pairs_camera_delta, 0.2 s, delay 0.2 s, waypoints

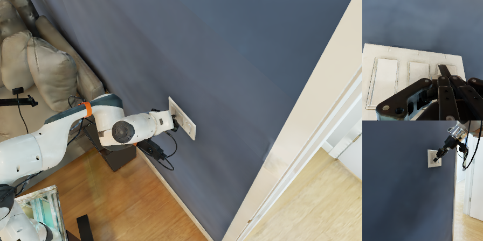R -33 -10 1308, 42 -13 90, -80 -53 29, 0. Camera 1515, 0 -50 -87

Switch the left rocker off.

position x=-15 y=+8 z=+0 rotation rx=+0.0 ry=+0.9 rz=+0.0 grip=+1
